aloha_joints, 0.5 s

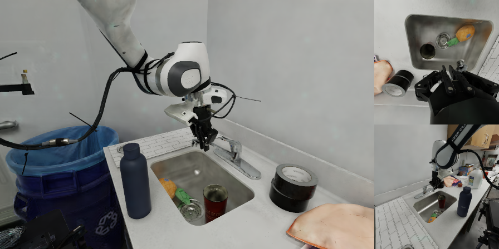R joints 14 19 -11 -120 2 149 14, 623 34 134, 16 -3 -99, 18 98 0, 17. Camera 173 -342 447, 65 67 -36, 71 -70 -1
[0.249, 0.337, -0.190, -2.101, 0.035, 2.594, 0.243, 0.20]

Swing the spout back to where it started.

[0.247, 0.341, -0.190, -2.097, 0.033, 2.584, 0.237, 0.20]
